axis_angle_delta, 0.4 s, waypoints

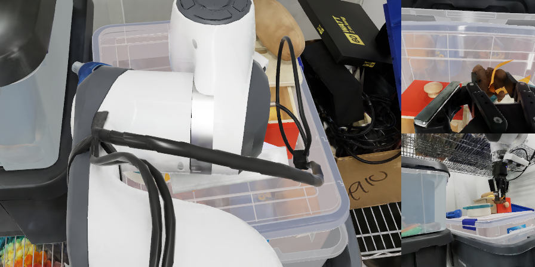R 605 -39 332, 13 1 -99, -12 99 -1, 44. Camera 146 -5 1009, 61 -4 -79, -6 -100 0

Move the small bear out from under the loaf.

position: -1.1 -0.4 -3.2; rotation: -0.06 0.48 -0.88 2.2; gripper: 4.2
